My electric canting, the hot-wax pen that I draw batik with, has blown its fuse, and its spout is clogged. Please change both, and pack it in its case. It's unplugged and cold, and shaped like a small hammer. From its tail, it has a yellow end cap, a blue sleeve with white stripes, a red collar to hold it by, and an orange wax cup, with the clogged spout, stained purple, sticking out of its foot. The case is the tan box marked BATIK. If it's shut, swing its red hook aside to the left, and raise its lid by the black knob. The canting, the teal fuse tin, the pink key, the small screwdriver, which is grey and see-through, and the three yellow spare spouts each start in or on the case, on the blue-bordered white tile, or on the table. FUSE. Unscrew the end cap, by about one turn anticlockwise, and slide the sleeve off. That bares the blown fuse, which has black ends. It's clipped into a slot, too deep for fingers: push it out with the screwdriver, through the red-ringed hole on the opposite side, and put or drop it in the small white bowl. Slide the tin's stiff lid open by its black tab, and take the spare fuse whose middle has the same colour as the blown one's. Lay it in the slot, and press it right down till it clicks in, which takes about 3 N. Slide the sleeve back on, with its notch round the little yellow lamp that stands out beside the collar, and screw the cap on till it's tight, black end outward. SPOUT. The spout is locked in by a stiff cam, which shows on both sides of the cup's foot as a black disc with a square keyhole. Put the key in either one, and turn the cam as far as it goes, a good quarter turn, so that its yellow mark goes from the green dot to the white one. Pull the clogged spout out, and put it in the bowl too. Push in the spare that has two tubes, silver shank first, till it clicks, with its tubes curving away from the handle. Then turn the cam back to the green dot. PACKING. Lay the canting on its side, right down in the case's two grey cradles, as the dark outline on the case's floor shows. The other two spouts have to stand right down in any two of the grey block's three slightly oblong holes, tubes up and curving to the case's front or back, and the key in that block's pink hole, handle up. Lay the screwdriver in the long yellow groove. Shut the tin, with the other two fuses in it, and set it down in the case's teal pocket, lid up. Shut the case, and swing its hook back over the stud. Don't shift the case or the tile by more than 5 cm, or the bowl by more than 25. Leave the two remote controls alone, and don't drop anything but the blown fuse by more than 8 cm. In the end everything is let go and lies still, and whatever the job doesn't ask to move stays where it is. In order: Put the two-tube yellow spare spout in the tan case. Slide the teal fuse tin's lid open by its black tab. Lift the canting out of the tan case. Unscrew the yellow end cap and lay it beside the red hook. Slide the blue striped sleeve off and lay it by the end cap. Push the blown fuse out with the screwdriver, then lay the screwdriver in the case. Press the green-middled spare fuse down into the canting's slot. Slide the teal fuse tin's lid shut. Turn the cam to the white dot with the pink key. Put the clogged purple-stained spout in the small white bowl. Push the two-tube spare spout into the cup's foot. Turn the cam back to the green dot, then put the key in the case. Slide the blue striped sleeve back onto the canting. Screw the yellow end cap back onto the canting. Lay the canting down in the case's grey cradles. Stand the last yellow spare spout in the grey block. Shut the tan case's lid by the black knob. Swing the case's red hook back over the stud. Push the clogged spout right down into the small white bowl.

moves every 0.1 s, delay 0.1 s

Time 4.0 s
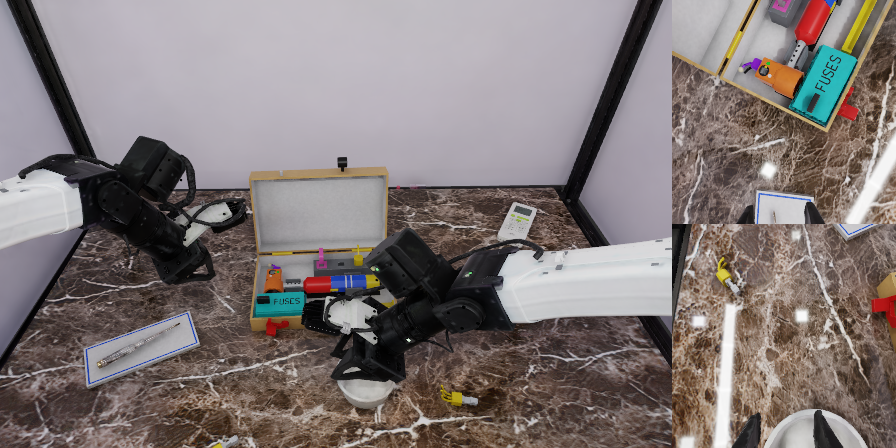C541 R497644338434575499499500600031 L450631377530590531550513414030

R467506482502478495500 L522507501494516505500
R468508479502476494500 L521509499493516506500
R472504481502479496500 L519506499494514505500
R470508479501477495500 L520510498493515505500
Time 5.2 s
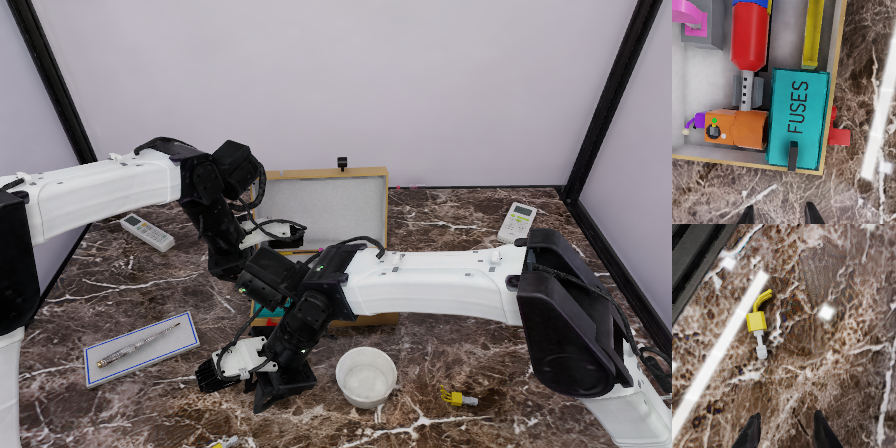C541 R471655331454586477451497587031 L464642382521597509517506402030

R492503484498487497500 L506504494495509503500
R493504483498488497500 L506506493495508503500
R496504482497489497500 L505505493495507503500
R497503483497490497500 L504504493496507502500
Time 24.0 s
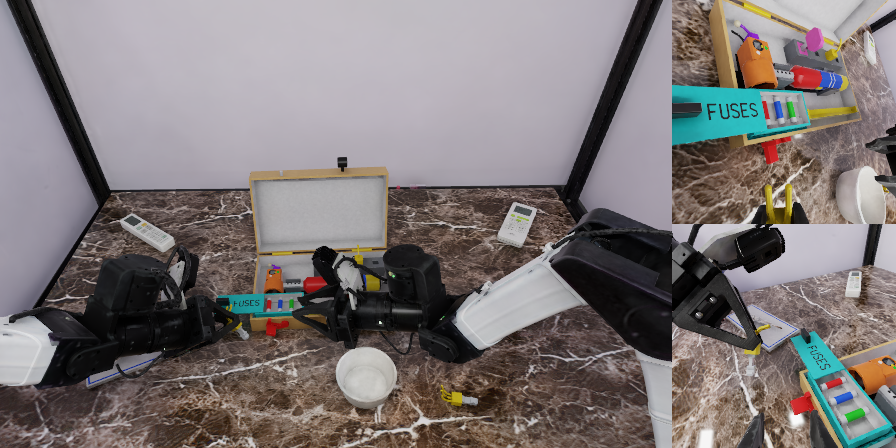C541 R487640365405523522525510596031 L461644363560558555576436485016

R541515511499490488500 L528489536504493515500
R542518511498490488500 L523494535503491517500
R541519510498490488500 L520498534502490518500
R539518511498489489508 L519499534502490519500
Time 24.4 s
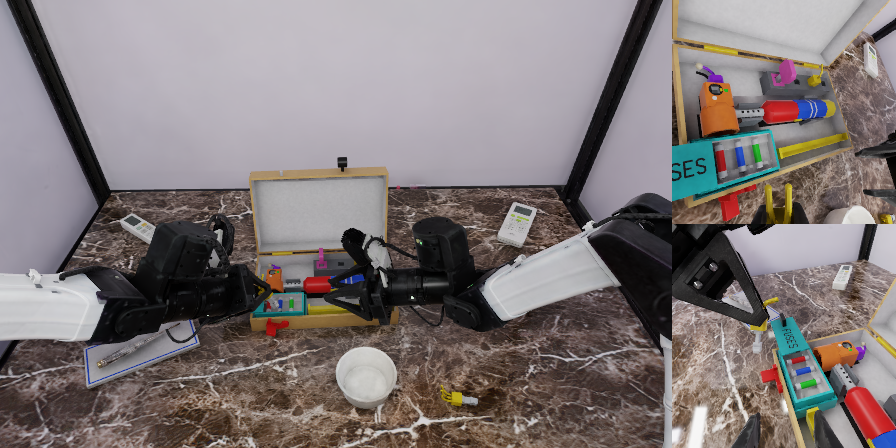C541 R500640373406530517520506598031 L473637374551560561582445485016

R537515512499489491508 L518500534503491520500
R536511514499488492505 L518501533503491520500
R537513513499488492500 L518503533503491521500
R537516512498488491500 L518505533503491522500
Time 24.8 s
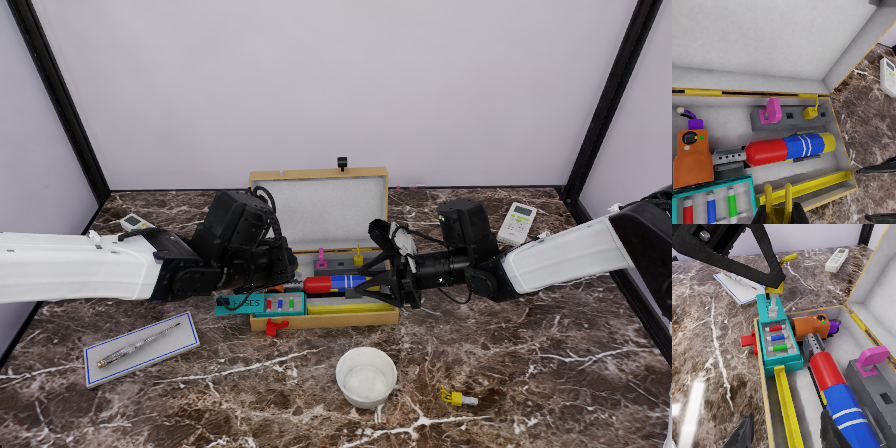C541 R512641381407535513514501599038 L483632385539563567589457489016

R537520510497488491500 L518506533503492522500
R538526508495488491500 L517511532502492523500
R538533507493489490500 L516516532502492523500
R539537506491489490500 L516519531502492523500
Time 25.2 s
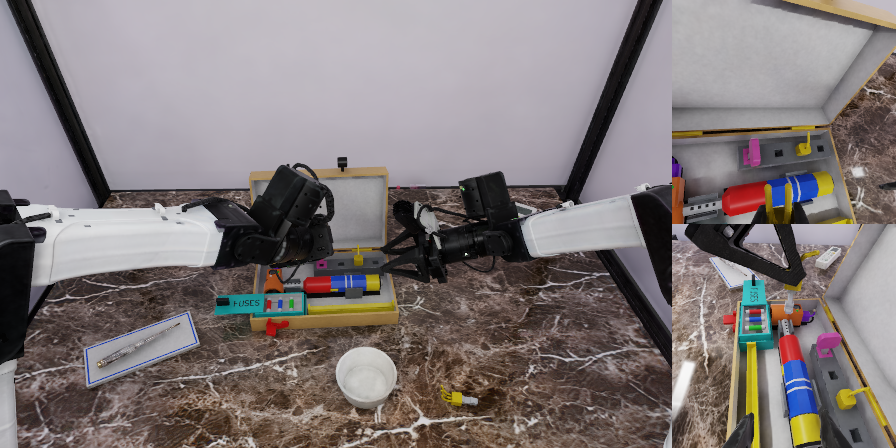C541 R523640390409540510508493599038 L494630396525564573595469494016

R539536504491489491500 L512528527502492523500
R537533501491489492500 L508532522502492522500
R533530496490490493500 L503533517501493521500
R527528492489491494500 L500530514501494519500
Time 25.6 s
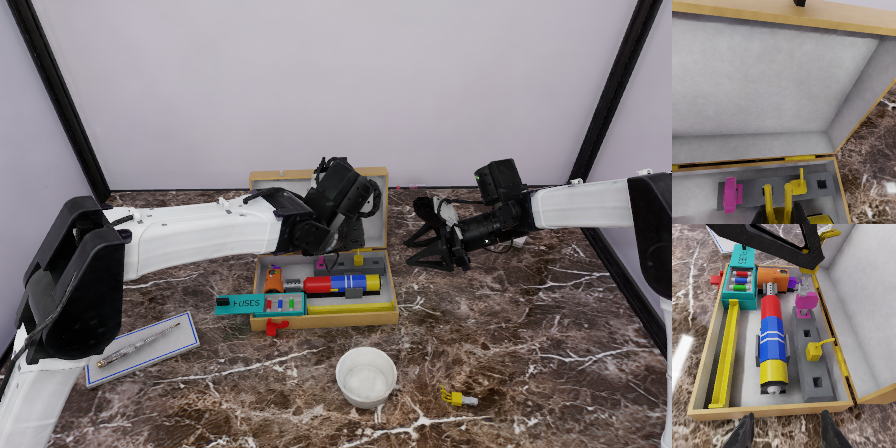C541 R535644397412547506501490599038 L502636404512564576599483499016

R517524486489492497500 L495522509500496515500
R509520483488494499500 L492520505500497513500
R504518482488495500500 L491520502500497511500
R501515484488497501500 L493521503501498509500
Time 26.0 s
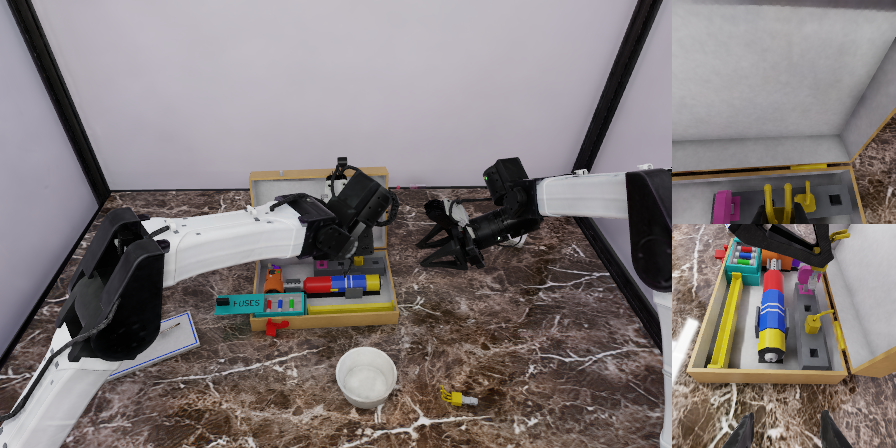C541 R539647397414551502496490599038 L503640406505564577600490502016

R501514487489498501500 L495522502500498509500
R500514488489498501500 L495522502500498508500
R501513489490498501500 L496522502501498508500
R501509492492499500500 L496520503501498507500
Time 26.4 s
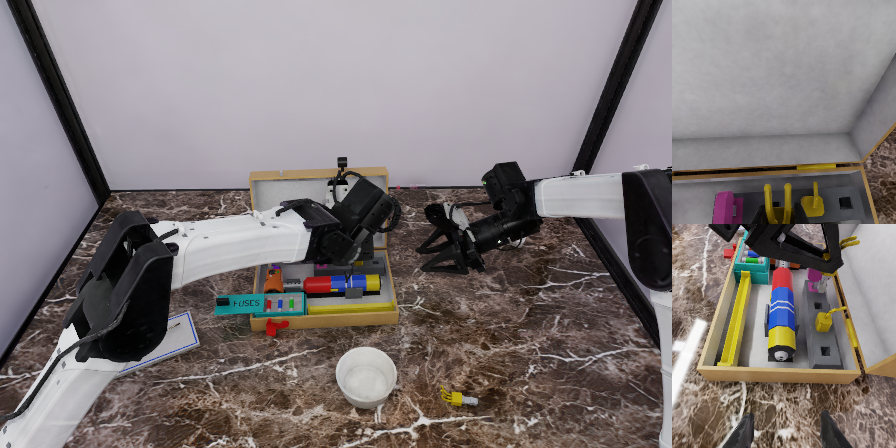C541 R539649395414550497494496600038 L502644406502564577600494503016

R501503495495500500500 L497518503501498507500
R501498498 L497515503501499506500
R500496501 L497512503501499505500
R500497501 L497509503501499504500
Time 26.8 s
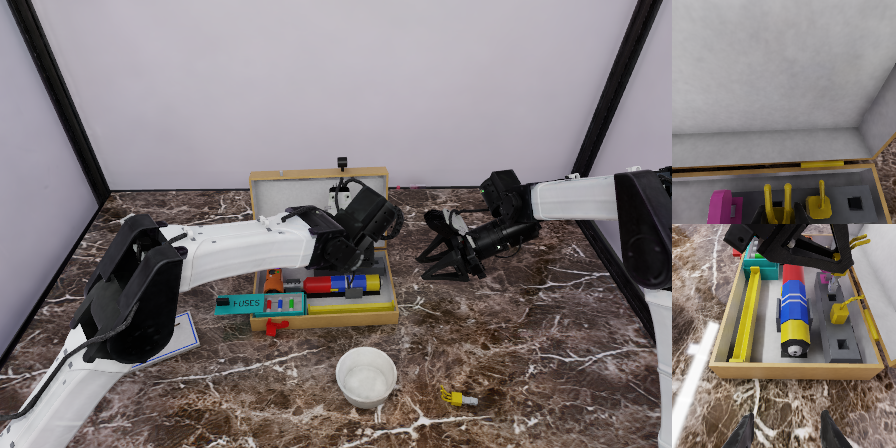C541 R539651394414550494494501600038 L502646406500564576600496503016

R500497502 L497508503501499504500
R500498501 L496508503501499504500
R500498501 L496508503501499505500
R500498501 L497508502501499504500
L498506502501499503500
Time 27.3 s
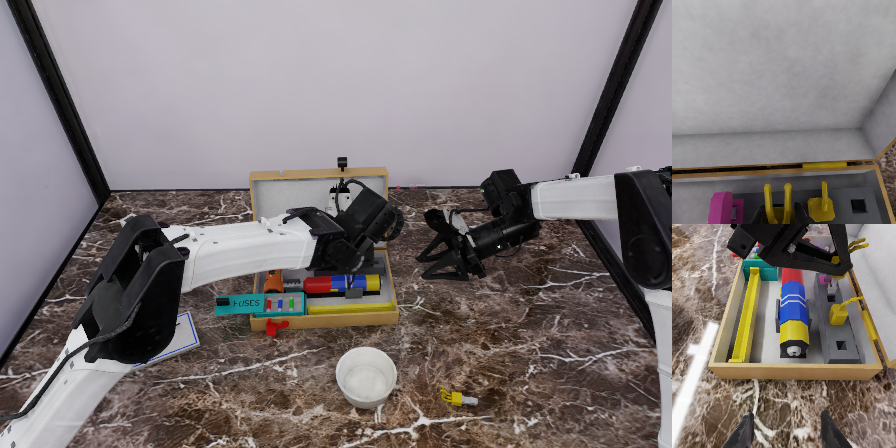C541 R539651394414550495494500600038 L502648407498564577600498504016

L499502501
L500498501
L501496500
L501497500
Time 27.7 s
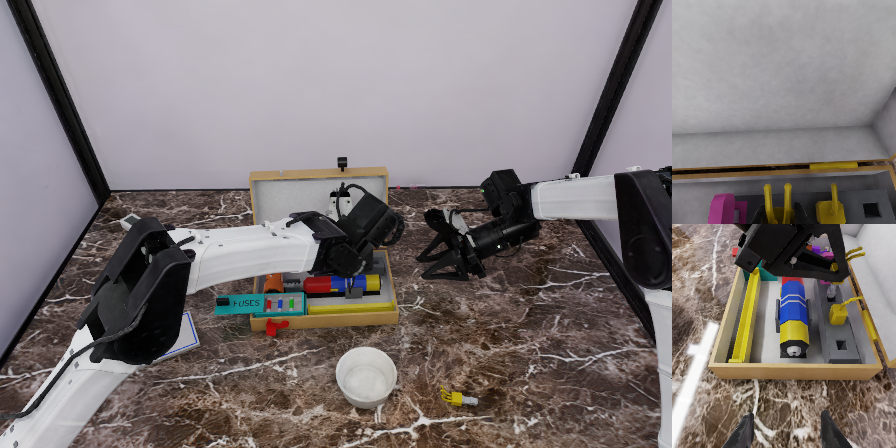C541 R539651394414550495494501600038 L501649407496563577600500505016

L501498500
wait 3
L499500501
L497501503499499499500
L497503503
L496504503
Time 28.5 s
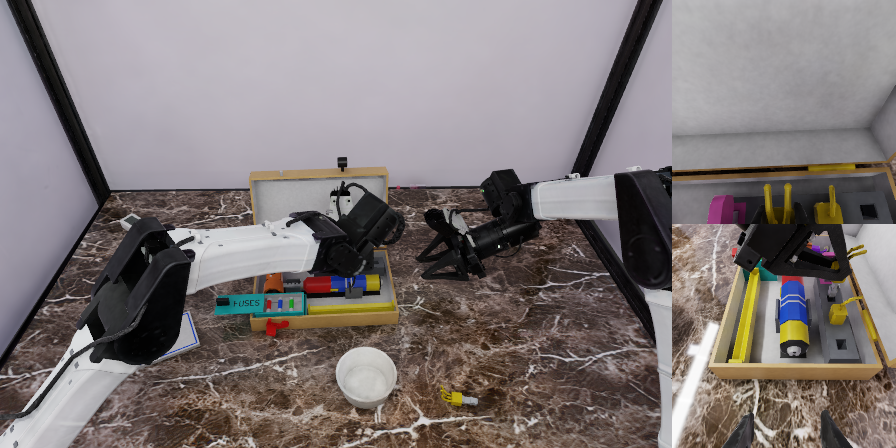C541 R539651394414550495494501600038 L502648407497563578600500505016

L496507502
L496508502
L496511502
L496514502
L496517501
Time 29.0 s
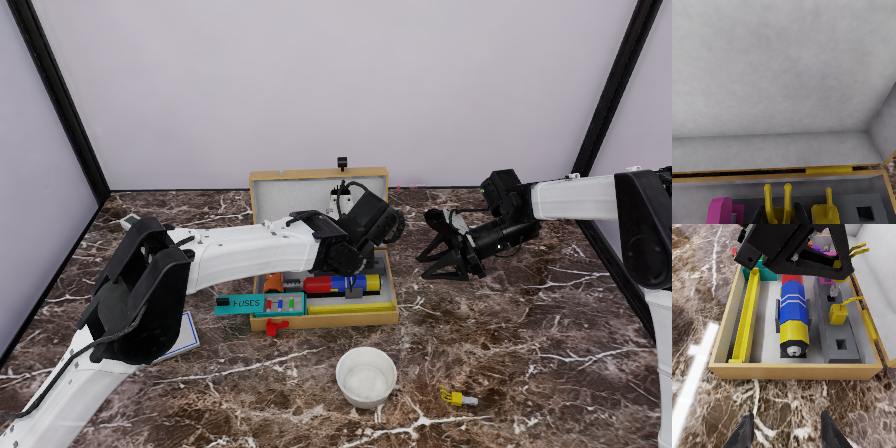C541 R539651394414550495494501600038 L502648408497562578600498505016

L495521501497499501500
L494523500497499501500
L493526500496499502500
L493526499496499502500
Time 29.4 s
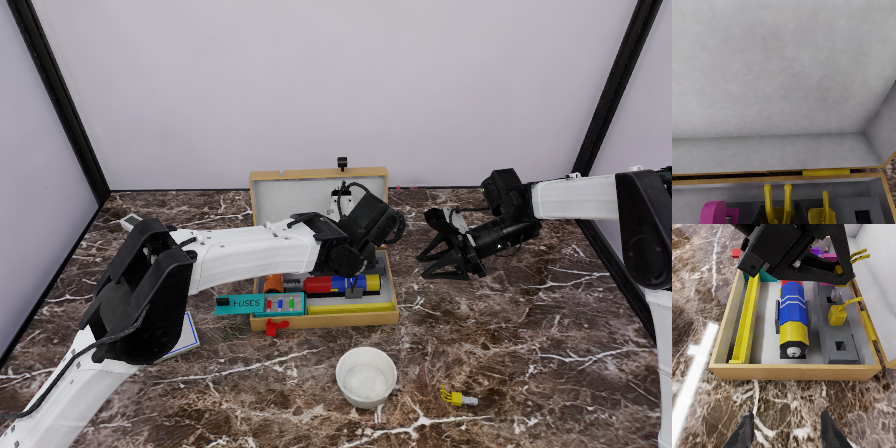C541 R539650394414550495494501600038 L503649408498562578600498505016

L493525499496499502500
L493523498497500502500
L493522498496500502500
L493522498496500502500
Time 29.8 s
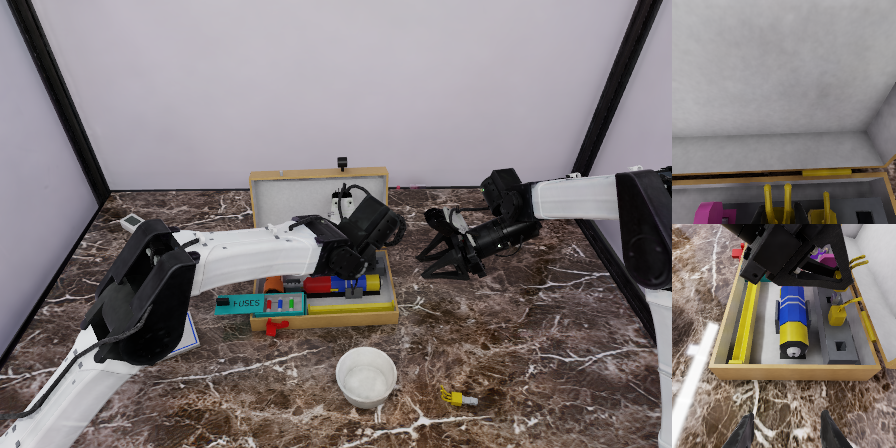C541 R539650394414550495494501600038 L503650408497561579600498505016

L500500500500500500500
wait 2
L498501502
L496499501498498500500
L494497500497496501500
L493498498496495501500
L492501496496494501500
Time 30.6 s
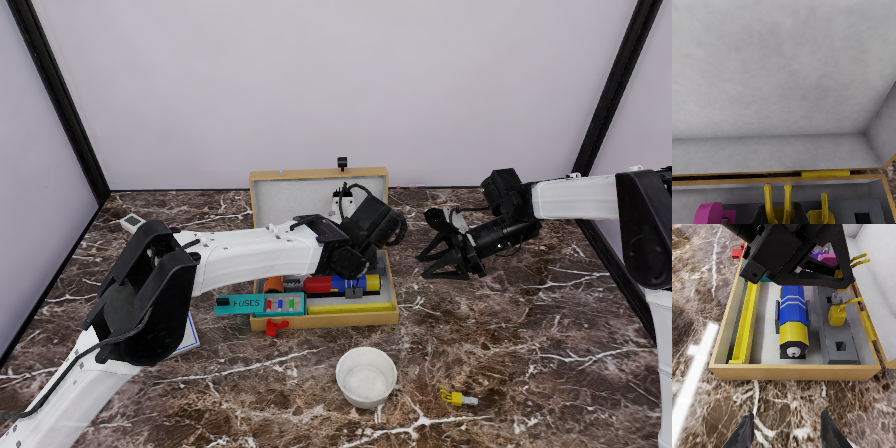C541 R539650394414550495494501600038 L503648409497561579600498506016

L490505496496495502500
L491507497496496502500
L492505498497497502500
L494502498498497501500
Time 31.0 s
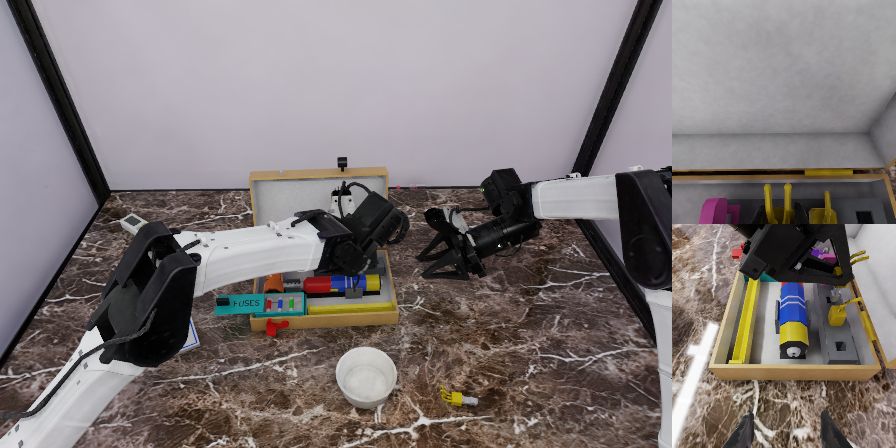C541 R539650394414550495494501600038 L502649408494564577600499508016

L495501499499497501500
L496500499
L497501500
L497501500
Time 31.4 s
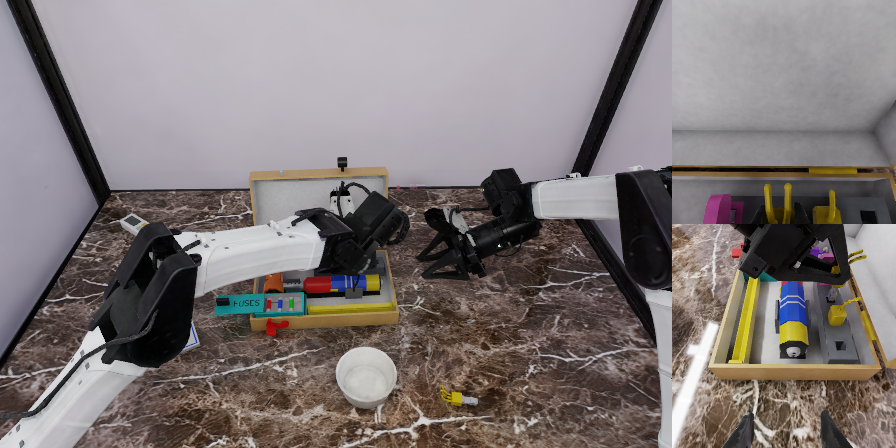C541 R539650394414550495494500600038 L502649407493564576600499510016

L498501500
hold
hold
hold
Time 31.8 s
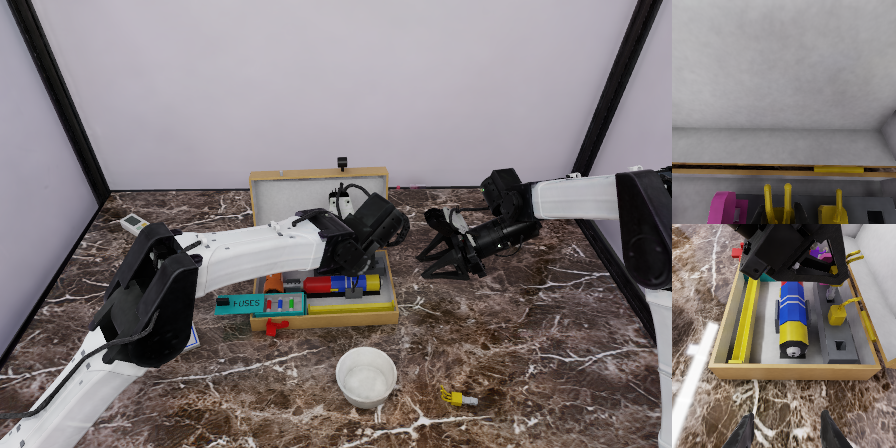C541 R539650394414550495494500600038 L501650407492564576599500511016

L501500501
L501502501
L501503501
L501504501
L502505501
L502505501
L502505501
L501504501
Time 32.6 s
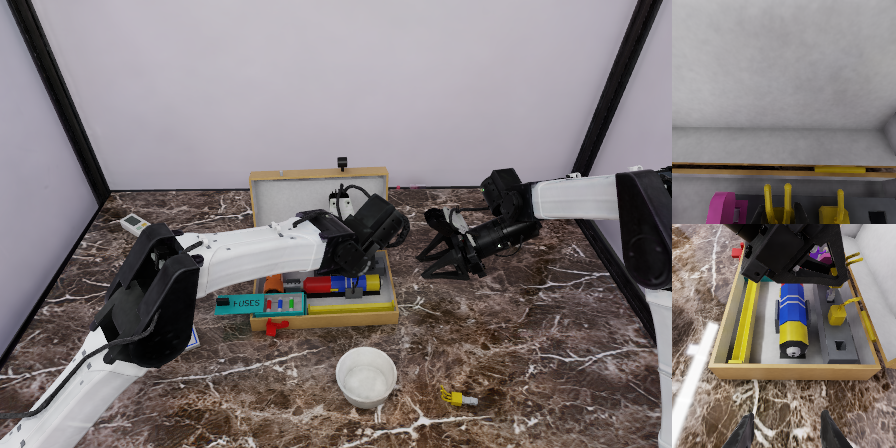C541 R539650394414550495494500600038 L501650407492564576599500511016

L501503500
L501503500
L501503500
L501503501
L500504500
L500504500
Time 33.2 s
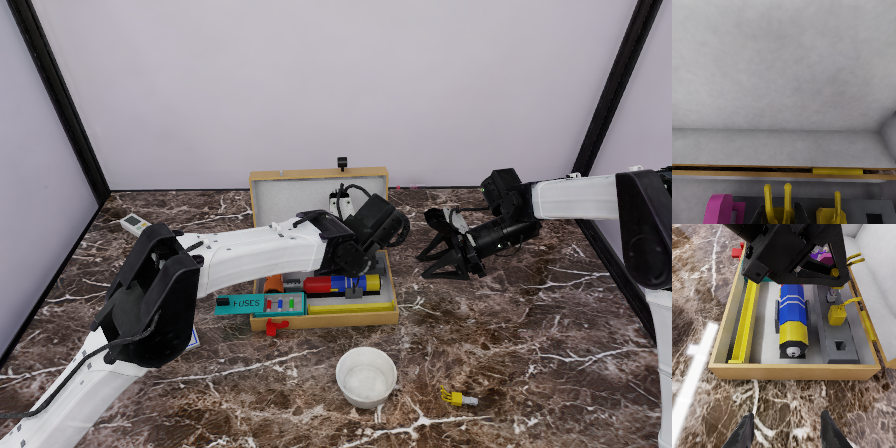C541 R539650394414550495494500600038 L502650408492564577599499511016

L499504499
L499503499
L499503499
L500502499
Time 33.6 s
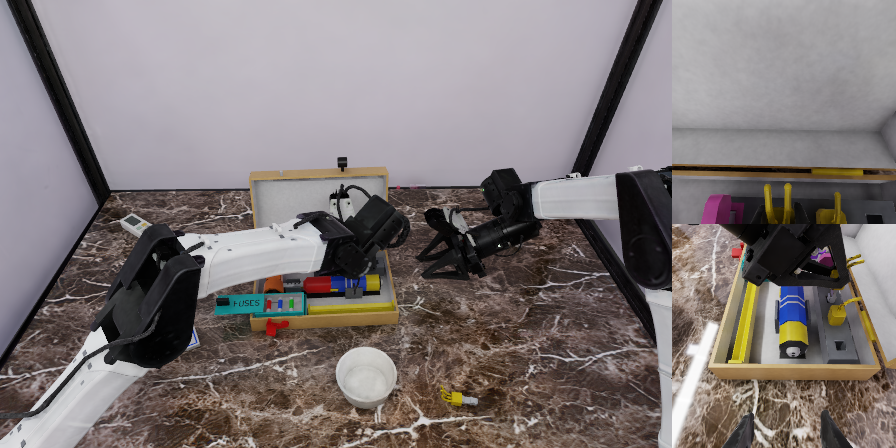C541 R539650394414550495494500600038 L502651408492563577599500511016

L500503499
L500502499
L500502499
L500502499
L500502499
L500502499
L500502499
L500502499
L500502499
L500502499
L500502499
L500502499
L500502499
L500501498
L499500497
L498500497
L498500497
L499499498
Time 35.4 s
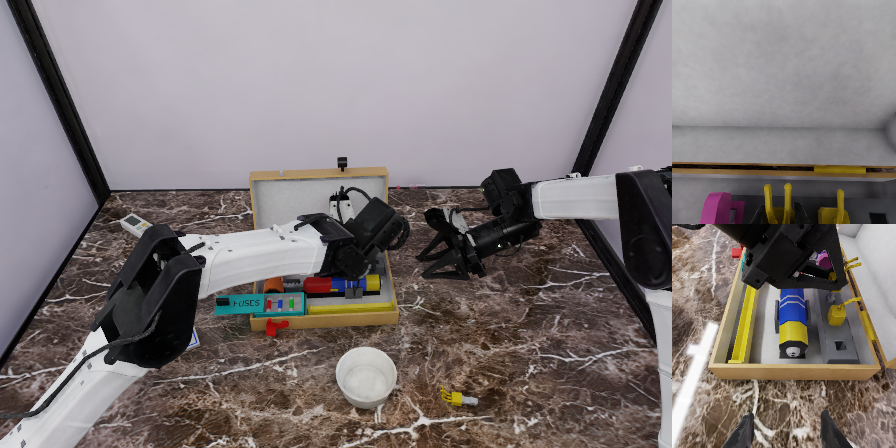C541 R539650394414550495494500600038 L501652407492564576599500511016

L500496498
L500497498
L500498498
L500497498
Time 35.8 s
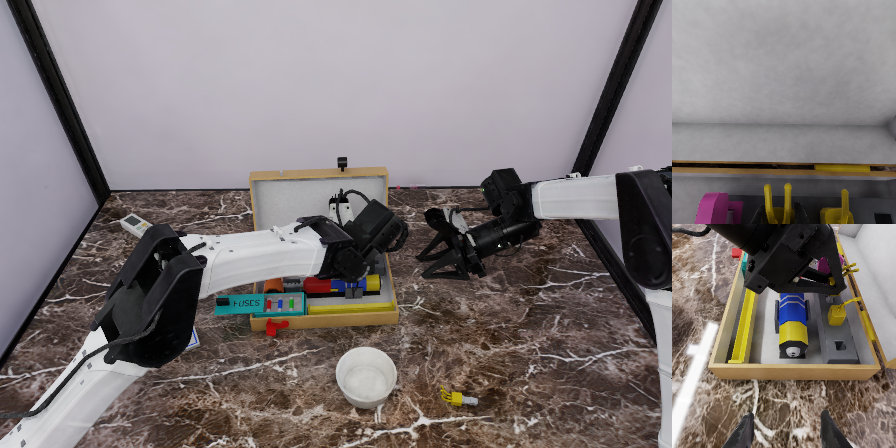C541 R539650394414550495494500600038 L501653407492564576599499511016

L500496498
L500496498
L500496498
L500495498
L500495498
L499495499
L498496499
L498496500
L498496499
L498496500
L498496500
L498496500
L498496500
L498496500
L499496500
L499496500
L499496500
L499495501
L499496500
L499496500
L499496500
L499496501
L499496500
L499496500
L500499501
L501501501
L501504501
L501507501
L501507501
L501507501
L500508501
L500507501
L500507501
L500508501
L500508501
L500507501
L500507501
L500507500
L500507501
L500507501
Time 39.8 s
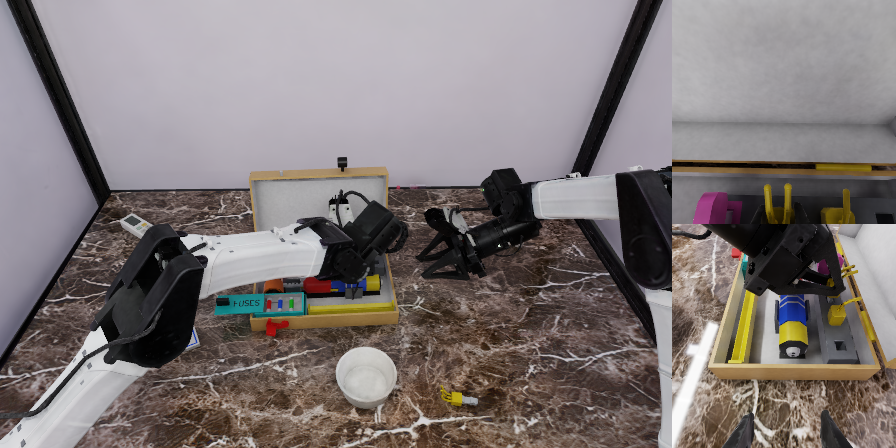C541 R539650394414550495494500600039 L501654407492564576599499511016

L500506501
L500506500
L500506500
L500506501
L500505500
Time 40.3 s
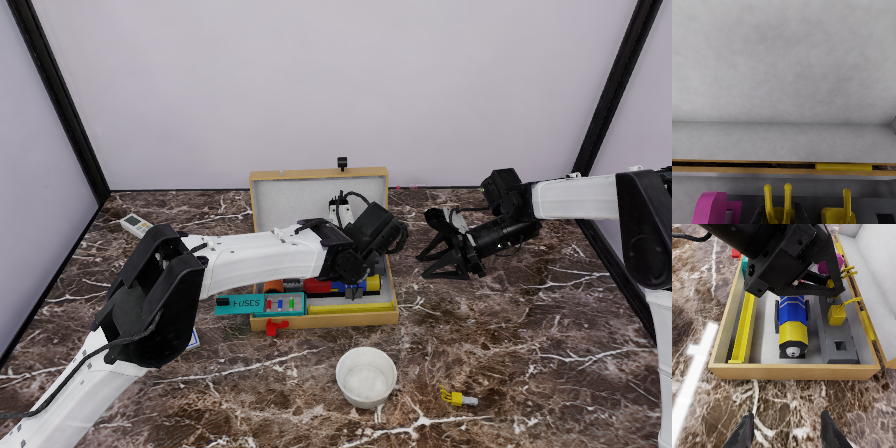C541 R539650394414550495494500600039 L501654407492564577599499511016

L500503500
hold
hold
hold
L501500500500501499516
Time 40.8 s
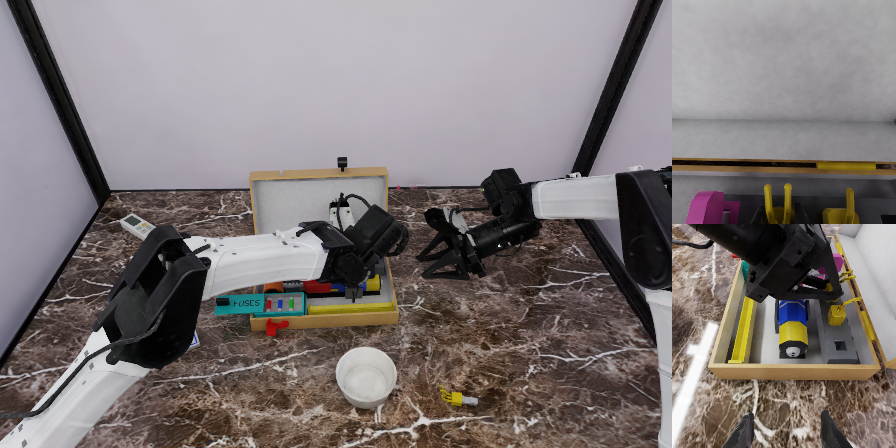C541 R539650394414550495494500600039 L501655407492564577599500511016

L501500500500501499516
L501499500500501499513
L505495501
L505495501
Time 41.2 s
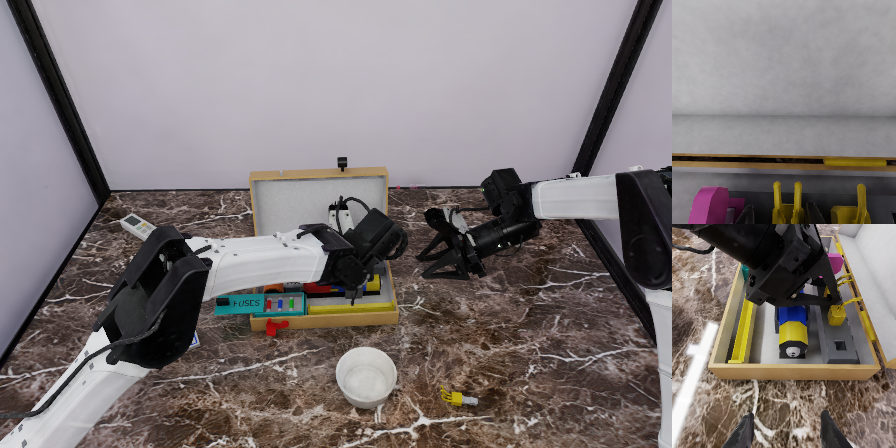C541 R539650394414550495494500600039 L500656407490564576599502511031

L505495501
L505485493
L506475486
L506463479500501496500
L505450474501500495500
L506449478502500494500
L504446474504499488500
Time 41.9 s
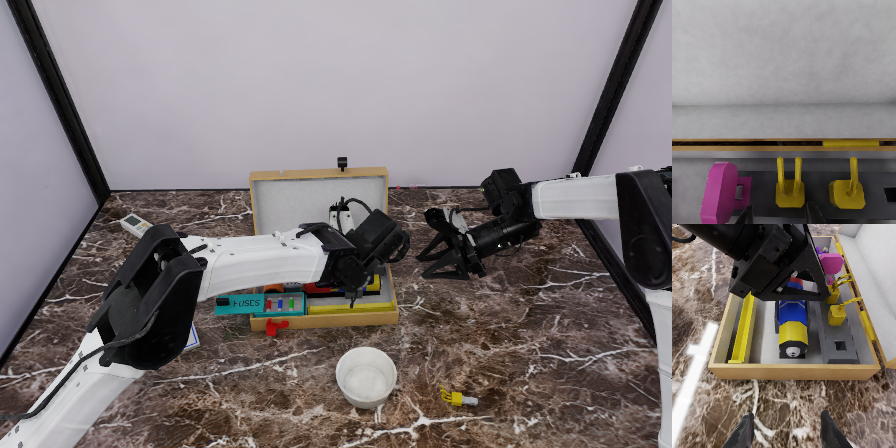C541 R539650394414550495494500600039 L501651401491565575600503509031

L499450470505497484500
L495454465506497481500
R487500498501500497500 L501451463508497477509
R474500498502500494500 L505450463510497474509
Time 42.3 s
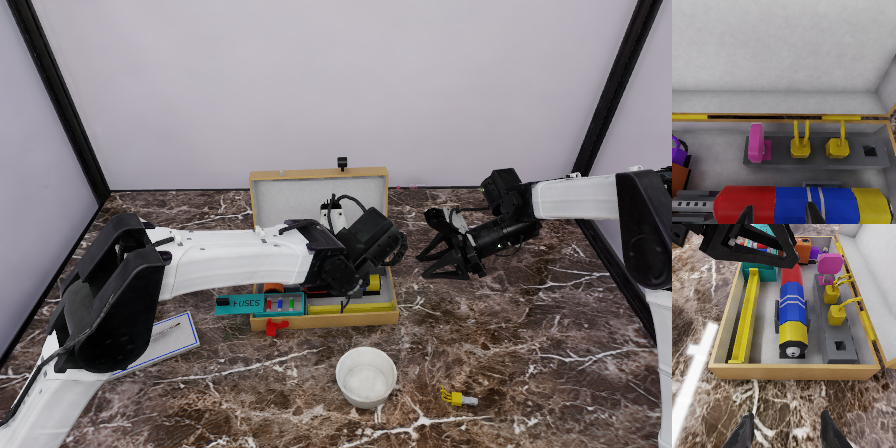C541 R539650394414550495495500600039 L497644391495565576599496510034

R462500497503500491500 L505451463511496472506
R466499496503500492500 L506460475509496477500
R466495499504501492505 L504462476509495477507
R469491504505502491505 L502462474509495477507
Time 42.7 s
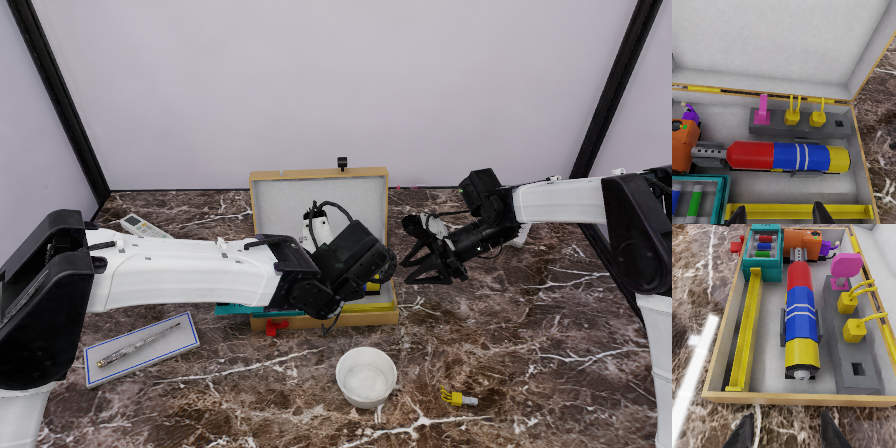C541 R529653391418557493492501600040 L498637380506561579597479510042

R464489506506503489500 L496464465509495476505
R471489506506502492500 L499464473508496480500
R468494501504502491500 L501460474509495478507
R470499500503503490500 L499461474509494477507
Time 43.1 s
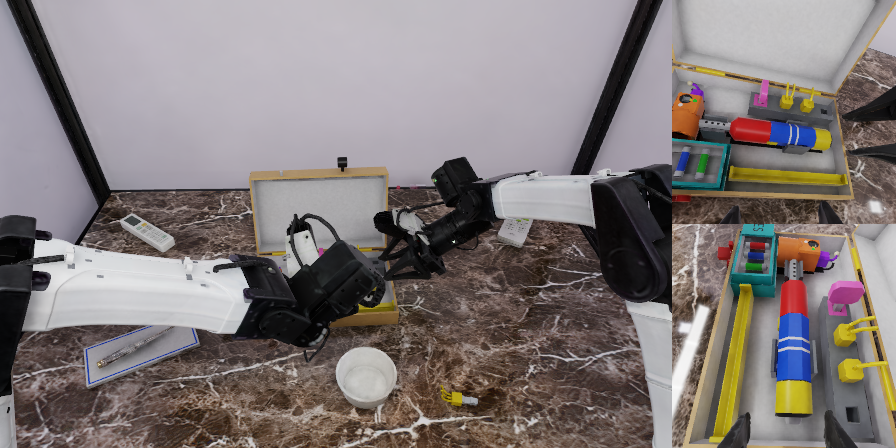C541 R520649392423563497492495600043 L496632369513556581593465509049

R466499502503504488500 L493466465508494477500
R472503499501503490500 L496469472507495480500
R471512497499503489500 L497465473507495478500
R473523497497504487500 L495466473508494478500
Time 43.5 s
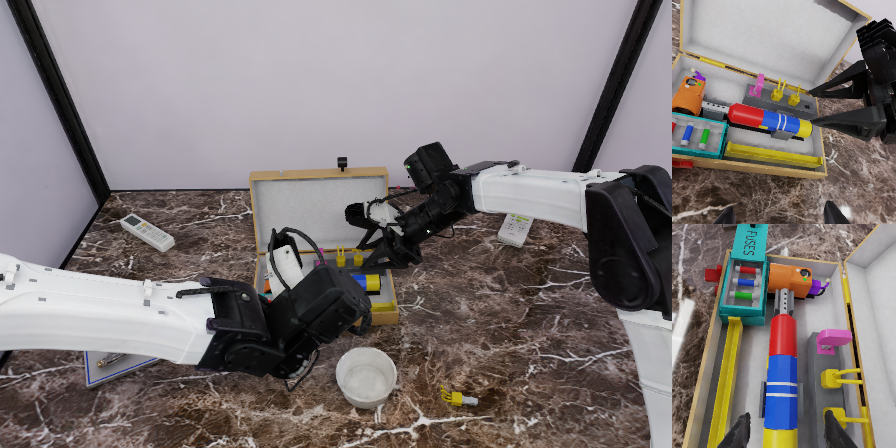C541 R510643393427568503493488599043 L494627359519551584588452508053

R471526498498504485500 L492469467507494478500
R475524496498503487500 L495471472506495481500
R480524495498503488500 L496470478506495481500
R486525497498503489500 L494474484505494483500
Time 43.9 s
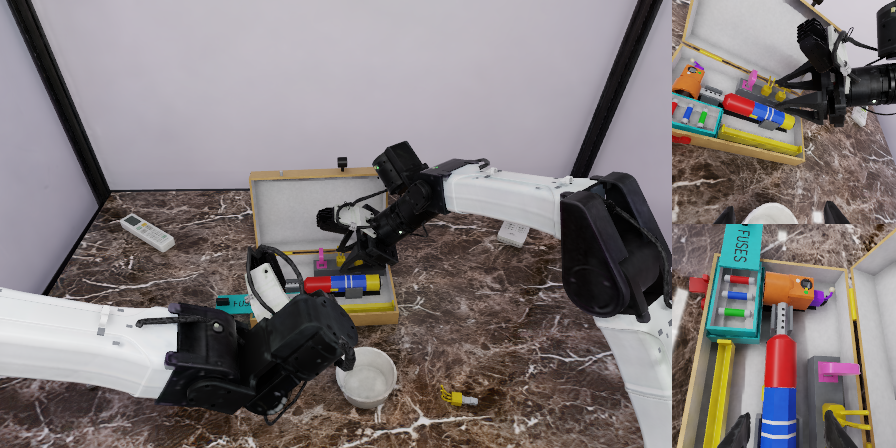C541 R501645393433574505493487599043 L493623349525544586580441507053

R488526500498503490500 L494478483505495485500
R489527499498503491500 L496478483504496486500
R489526496497502492500 L496479487504496487500
R490523496498502493500 L495480491503496488500
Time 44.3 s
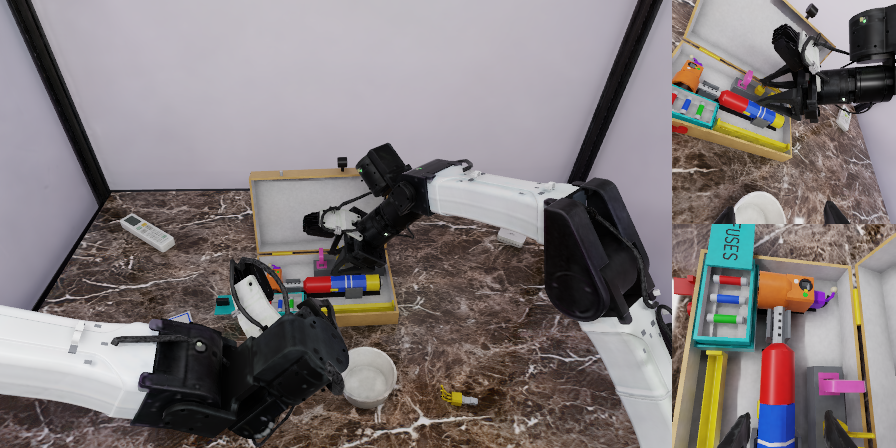C541 R498648394438578507494487599043 L491620344527540588575434507053

R491521497498501494500 L495482492503496489500
R492520497498501494500 L496483492503496490500
R492520497498501494500 L497484491503497491500
R491521497498501494500 L496484491503497491500
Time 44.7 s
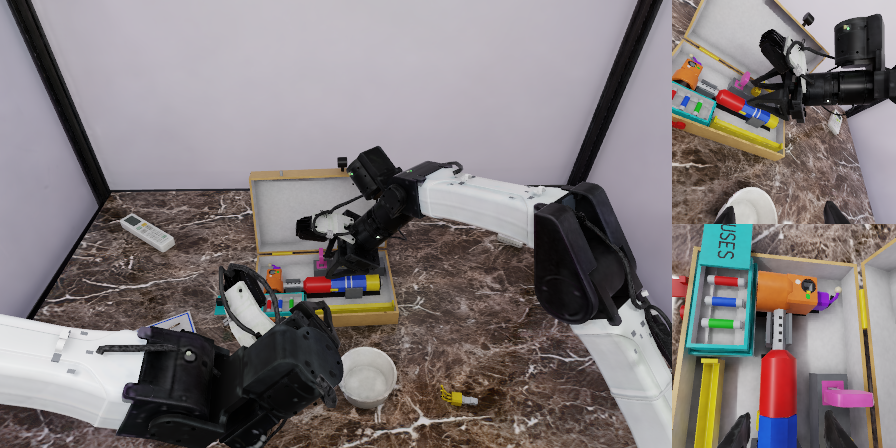C541 R496649394440579508494486599043 L491618341527537589572431507053

R493520495498501494500 L496486494502497492500
R495519495498501495500 L496486497502497493500
R497518495498501496500 L497487499502497494500
R498517496498501496500 L497489499502498495500
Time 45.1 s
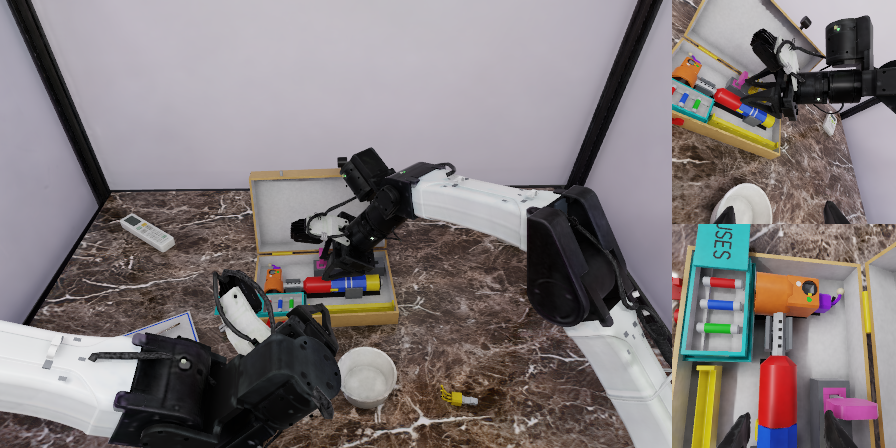C541 R495650394441581508494486599043 L490618340528536589570429507053

R497516496498500497500 L498489499501498495500
R497516496498500497500 L498489499501498495500
R497515496498500497500 L499490499501499495500
R498511497 L499492499501499497500
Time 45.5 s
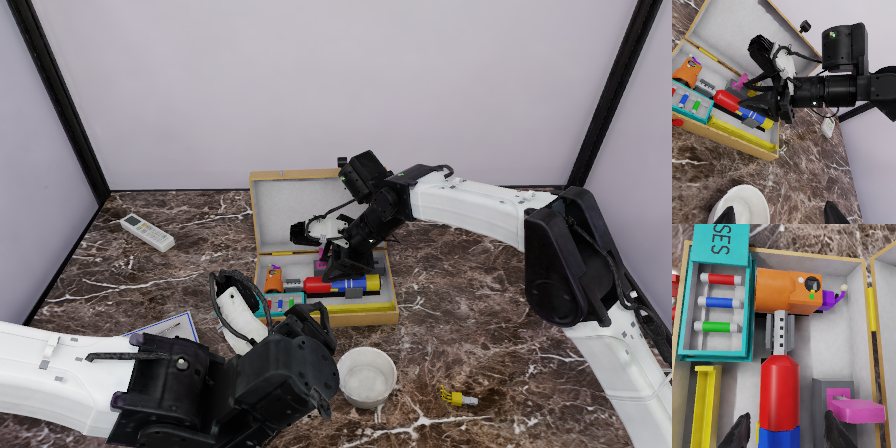C541 R494653393443582507494487599043 L490616340528534590568427507053

R499504499 L500495500
R500497501
R500495502
R500496502
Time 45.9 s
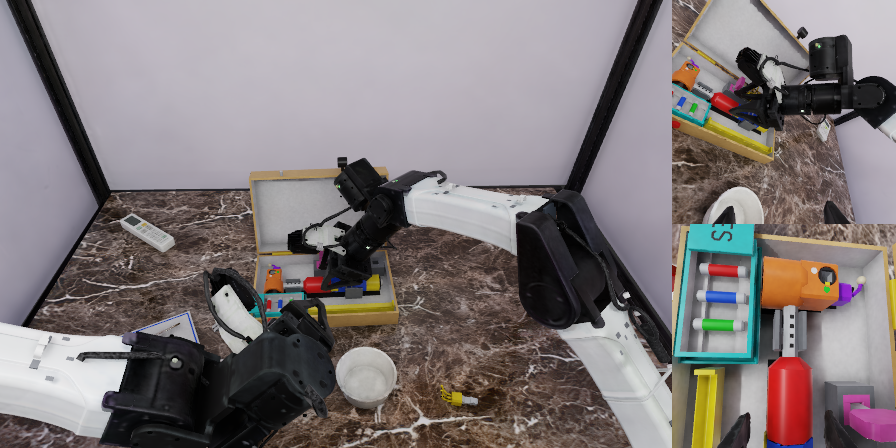C541 R494655393444583507494488599043 L489615340528533590567426507053

R501498501
R500498501
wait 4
R498503501499500501495
R495508502499500502495
R492512503499500502495
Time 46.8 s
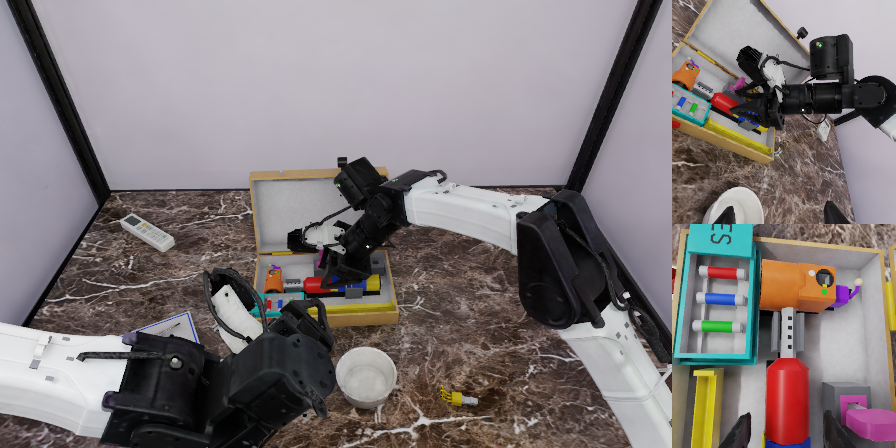C541 R494655393444583507494488599039 L489615340528533590567426507053

R490516503
R489517502
R490512501
R489508500
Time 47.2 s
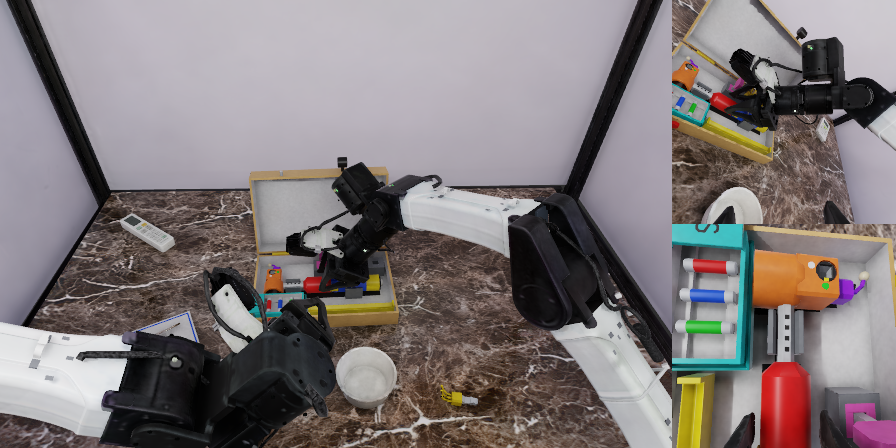C541 R493659394445583506495490599038 L490614340528533590566425507053

R488506501
R486508501
R487511500
R488512499
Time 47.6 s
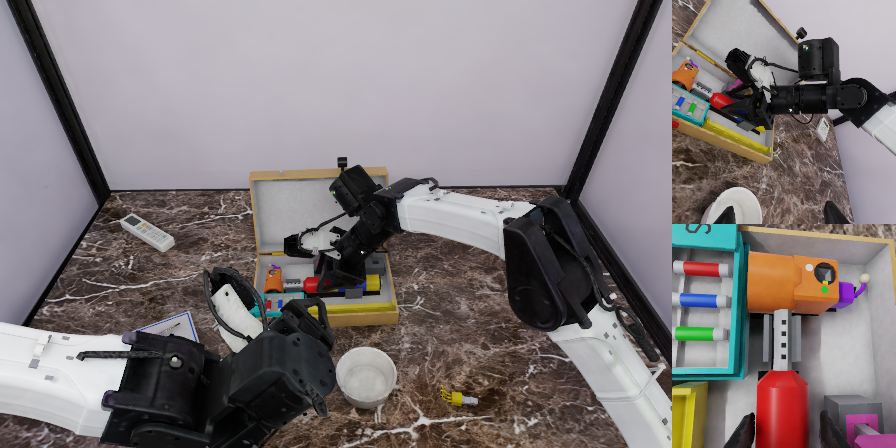C541 R491660394444583506495489599038 L490614340528533590566425507053

R490509499
R492505500
R492502500
R493501500
